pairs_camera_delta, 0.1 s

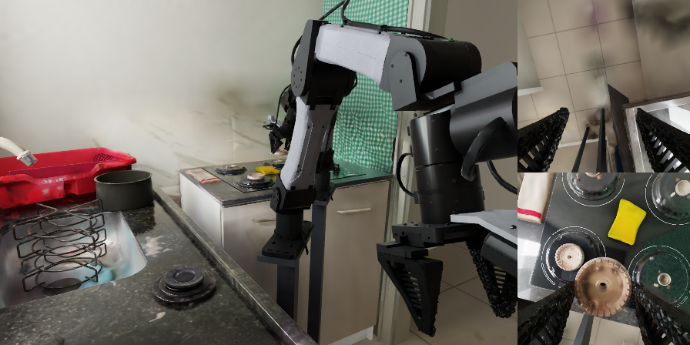R 86 -92 1405, -30 79 54, 76 -14 63, 72. L 201 136 339, 9 99 -8, -96 6 -28, 94. Camera 348, 0 -97 -23

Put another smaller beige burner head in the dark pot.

R: position x=-58 y=+0 z=-53 rotation rx=+0.0 ry=-7.7 rz=-0.3 grip=-15 | L: position x=+0 y=+0 z=+0 grip=+1
